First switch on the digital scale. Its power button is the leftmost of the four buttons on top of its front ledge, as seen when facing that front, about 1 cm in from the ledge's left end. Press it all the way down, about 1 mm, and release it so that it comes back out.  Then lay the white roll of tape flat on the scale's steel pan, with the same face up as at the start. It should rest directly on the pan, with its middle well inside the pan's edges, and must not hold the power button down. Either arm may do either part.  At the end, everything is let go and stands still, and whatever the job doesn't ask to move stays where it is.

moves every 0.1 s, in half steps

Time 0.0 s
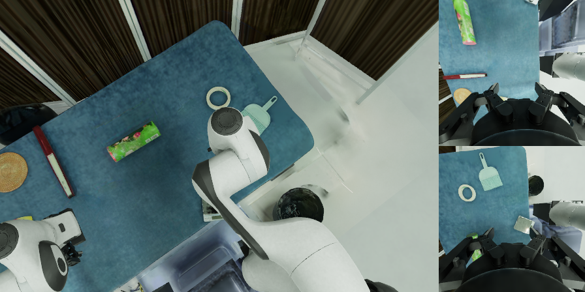C575 R504755311501600501548500412085e562670207 L394754249500600500548500412085e453671146

R496512524500500500460 L527512506500502500460
R496522548500500500460 L554522513500506500460
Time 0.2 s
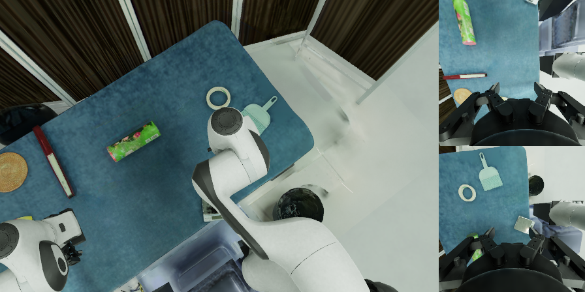C575 R504756311501600501548501412077e561670208 L395754249500600500548500412076e453671146

R493534571500500500460 L580534518500508500460
R497532564499500499471 L571532515500506500460
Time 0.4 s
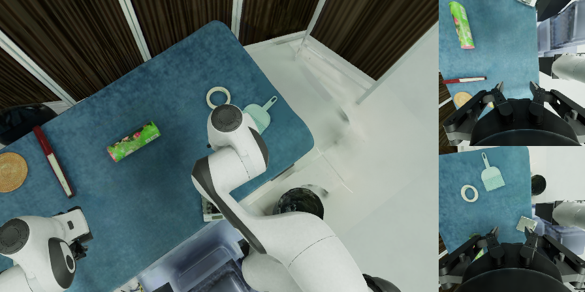C575 R503757315500600502547502412058e560668211 L400756251500600499545499411058e453671146

R498536572497498497480 L575536514503504500460
R498538578497498497490 L578538514503504500460
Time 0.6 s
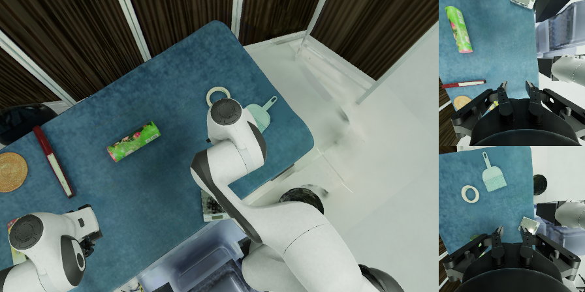C575 R503759319500600501547501412043e557666215 L405758252500600499543499410039e453671145

R497540588 L590542516504506498460
R499532571 L570532511503504500466
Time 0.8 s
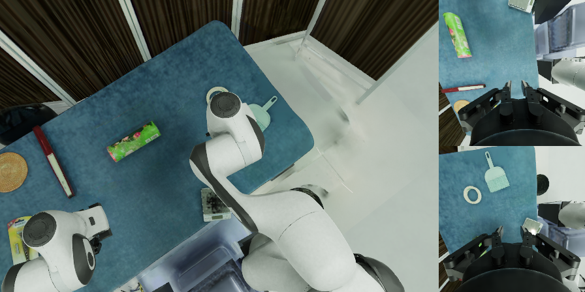C575 R502762324499600501547501412043e555665220 L410761253500600499541499409020e453671145

R499536574 L572534511503504500475
R499536579 L575536514503504500485
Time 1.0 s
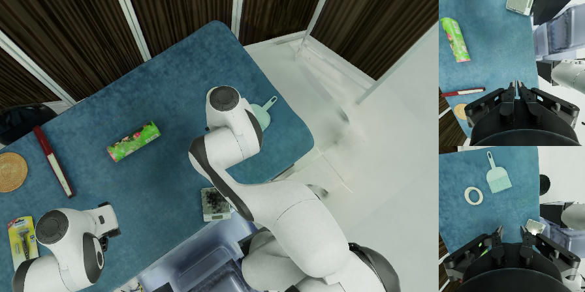C575 R502764328500600500547501412043e552664225 L415762254500600499540499408004e452671144

R498540589 L587540516504504498494
R500534572 L570534511
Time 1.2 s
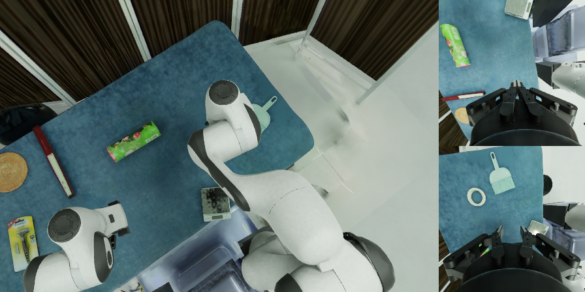C575 R501766333499600501547501412043e550663230 L421765256500600499538499408001e452671144

R499536574 L571536512503504500500
R498538578 L575540514501504499500
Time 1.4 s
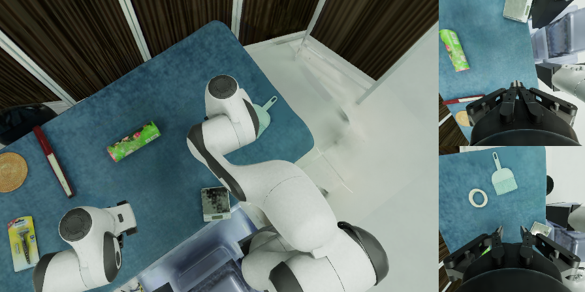C575 R501768337500600500547500411043e548662235 L425766256500600500537500407001e451671144

R497542588 L588544518501504499499
R499534571 L570538514
